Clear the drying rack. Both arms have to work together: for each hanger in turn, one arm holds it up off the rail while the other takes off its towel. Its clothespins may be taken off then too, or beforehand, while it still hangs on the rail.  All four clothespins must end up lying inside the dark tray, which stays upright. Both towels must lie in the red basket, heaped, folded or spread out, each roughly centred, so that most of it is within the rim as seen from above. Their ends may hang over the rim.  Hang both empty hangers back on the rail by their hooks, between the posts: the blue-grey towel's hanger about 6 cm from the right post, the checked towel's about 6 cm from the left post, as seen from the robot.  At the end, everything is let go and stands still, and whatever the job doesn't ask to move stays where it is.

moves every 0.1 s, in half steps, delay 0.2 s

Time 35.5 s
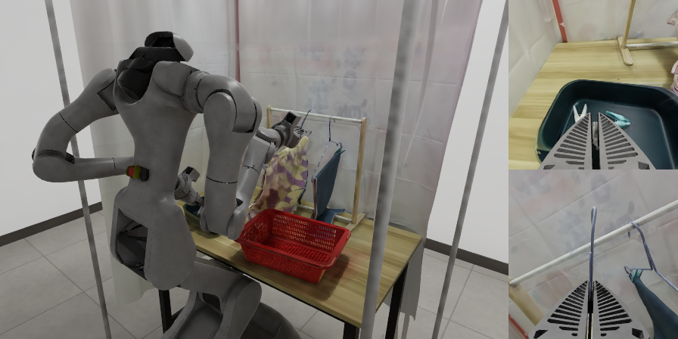C520 R546586605548510587576545453005e468608461 L446670597537568563583507444010e340584514

L507498502502500499540
L504496502502500499527
L504496502502500499506
L504498502
hold
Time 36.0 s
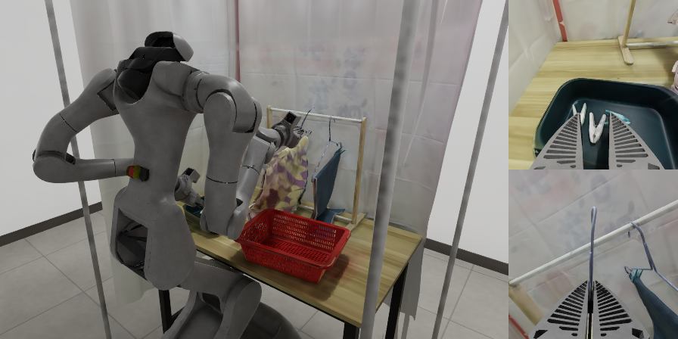C520 R546586605548510587576545453005e468608461 L446670597537568563583506445048e340584514

hold
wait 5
L501474502500498497500
L503450500502496496500
L502422499502492493500
L503408497502490490500
